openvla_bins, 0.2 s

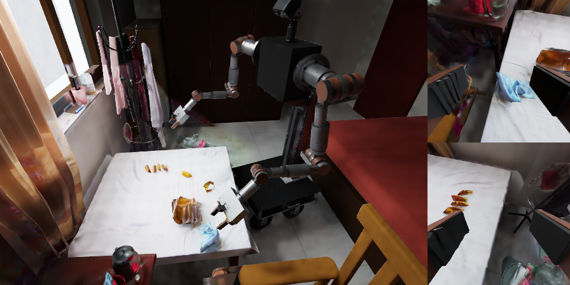R -317 -138 1771, -69 70 17, -36 -54 76, 72. L 15 354 1063, -69 70 16, -36 -53 77, 72. Base. Camera 1111, 0 -83 -56

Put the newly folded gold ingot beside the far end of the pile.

128 128 128 128 128 128 253 128 128 128 128 128 128 255 136 130 132
